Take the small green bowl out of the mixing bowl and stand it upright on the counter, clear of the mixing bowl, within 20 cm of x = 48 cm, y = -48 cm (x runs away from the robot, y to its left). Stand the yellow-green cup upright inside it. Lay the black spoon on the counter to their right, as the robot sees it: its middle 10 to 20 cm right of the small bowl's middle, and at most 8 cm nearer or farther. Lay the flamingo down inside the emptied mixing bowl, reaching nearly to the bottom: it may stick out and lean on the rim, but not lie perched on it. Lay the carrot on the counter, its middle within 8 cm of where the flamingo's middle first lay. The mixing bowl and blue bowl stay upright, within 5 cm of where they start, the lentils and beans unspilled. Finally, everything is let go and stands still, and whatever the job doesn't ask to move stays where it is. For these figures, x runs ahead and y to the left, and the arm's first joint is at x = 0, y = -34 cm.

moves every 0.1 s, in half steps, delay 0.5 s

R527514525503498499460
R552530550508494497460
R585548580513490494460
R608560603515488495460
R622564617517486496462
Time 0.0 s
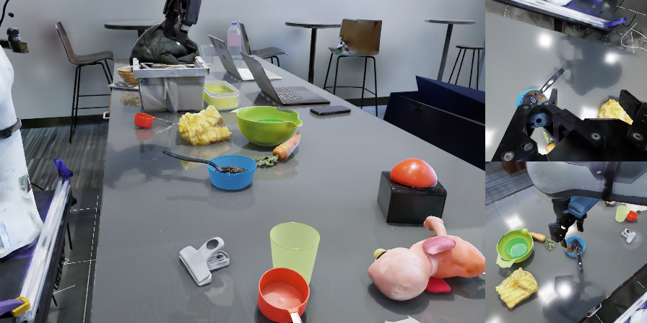C522 R455534507471595490453495588084e373461453

R628566624519484496471
R629564626520484497480
R629562626520484497489
R631560627520484497500
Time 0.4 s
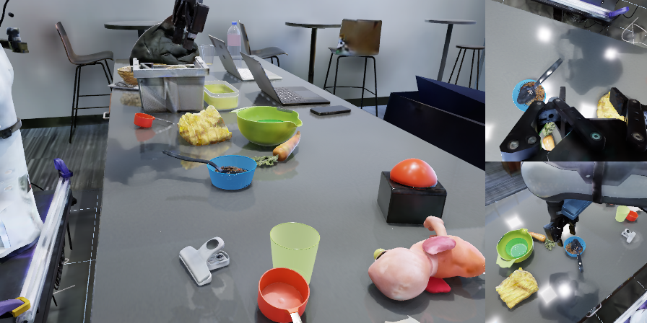C522 R462538512474596493452494587058e378462456

R631560627521484495500
R633560628521484495500
R633562628521484495500
R622578624519484494500
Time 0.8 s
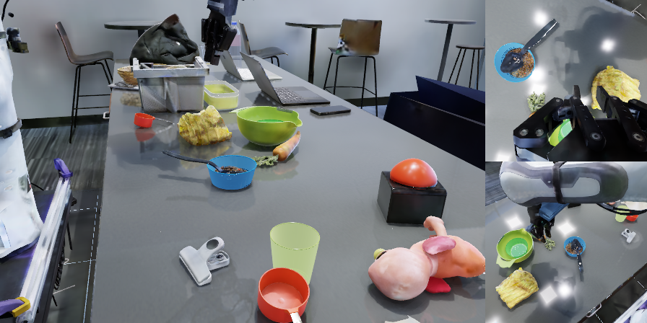C522 R479549528478598498446489583025e395465463

R613594620519484494500
R579610596517486494500
R551618575515488495500
R528582545510490497500
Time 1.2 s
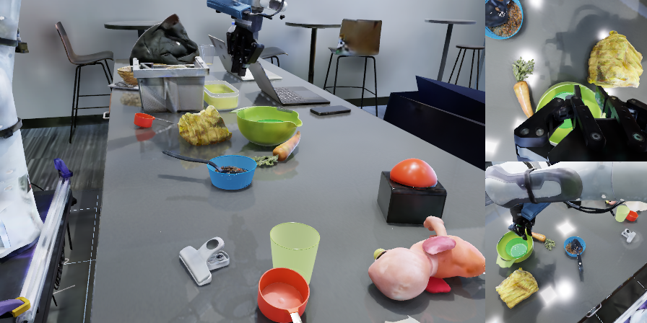C522 R496559545481598506440484578024e412474472

R516540525507494498500
R511504515505496498500
R511486511505496498500
R509484510503496497500
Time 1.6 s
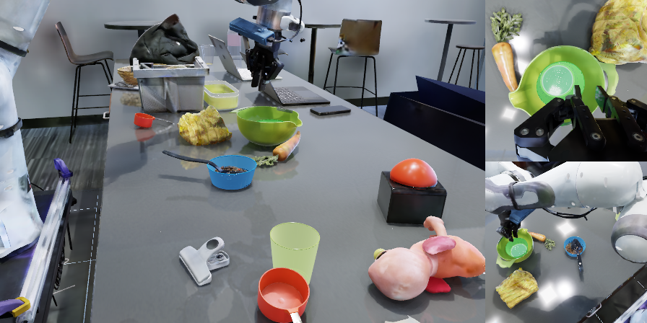C522 R510576561483598513434479572024e425487480

R506490507
R503494503
hold
hold
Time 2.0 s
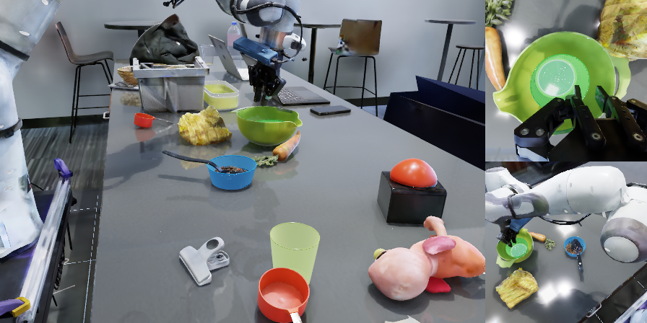C522 R511583563483598514433478571024e429491482

hold
hold
R492532514
R485564528
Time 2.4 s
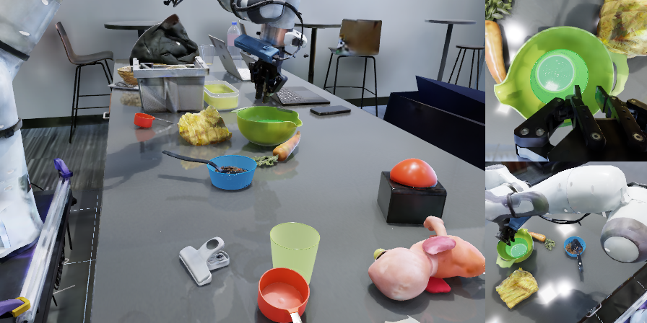C522 R512581564484598515432478570024e429491482

R482588536
R482600536
R484592526
R488576515
R492554505
